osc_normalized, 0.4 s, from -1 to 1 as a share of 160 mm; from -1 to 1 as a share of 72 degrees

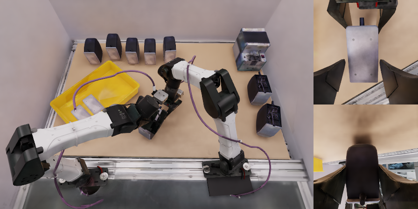R 252 -35 64, -40 30 -87, -63 -78 2, 61. L 198 9 131, 51 -38 -77, -62 -78 -3, 69. Camera -117 -5 842, 47 -2 -88, -6 -100 -1

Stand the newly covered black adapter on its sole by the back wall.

[-0.039, 0.001, 0.101, -0.008, 0.005, 0.000, 0.08, -0.017, 0.112, 0.111, 0.023, 0.016, -0.015, -0.54]
